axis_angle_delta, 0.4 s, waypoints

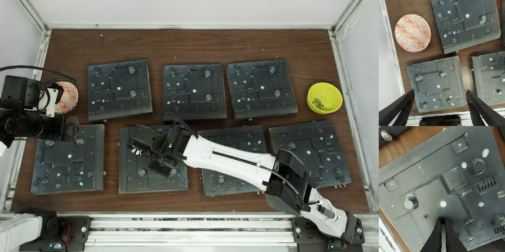R 200 96 48, 10 25 -96, 93 -37 0, 4. L 265 362 162, 32 -4 -95, -13 -99 0, 88. Camera -1 6 861, 36 0 -93, 0 -100 0

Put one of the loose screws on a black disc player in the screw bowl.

right position: 0.3 0.3 5.4; rotation: 0.86 -0.50 -0.13 1.1; gripper: 0.0
left position: 0.0 0.0 0.0; rotation: 0.81 0.21 0.54 0.1; gripper: 8.8
